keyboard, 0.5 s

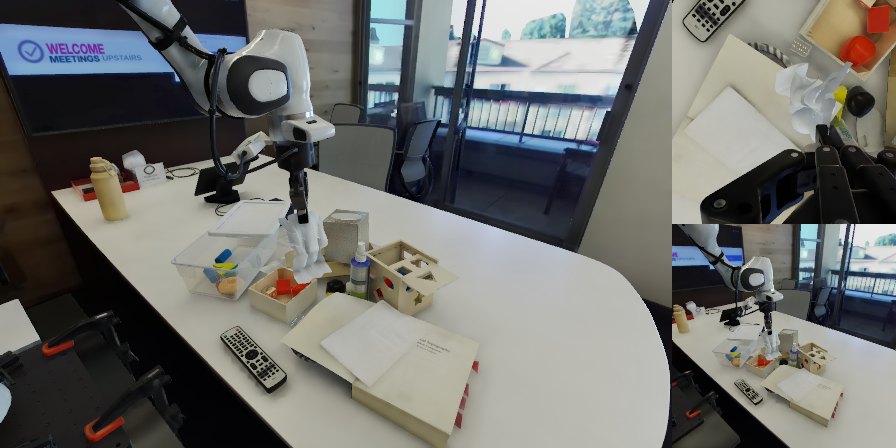R -72 296 651, 7 100 0, -3 0 100, 2. Camera 594, 0 43 90, 100 0 0

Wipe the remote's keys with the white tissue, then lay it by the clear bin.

> a16 f28 s51 k4 q9 x2
